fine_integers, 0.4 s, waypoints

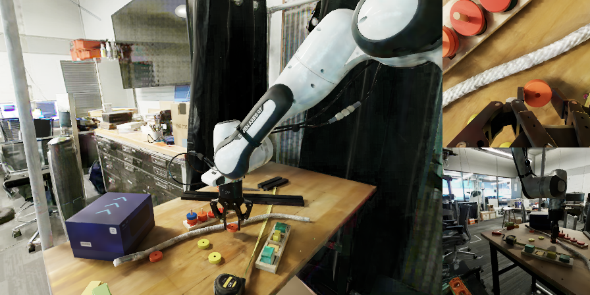R 576 -14 32, 0 -1 -100, -79 -61 1, 36. Camera 93 461 471, 71 -65 -25, -68 -73 -5
57642,-1444,3194,28088,-13823,164,3567

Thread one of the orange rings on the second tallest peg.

62736,382,9661,25579,-18124,-34,30
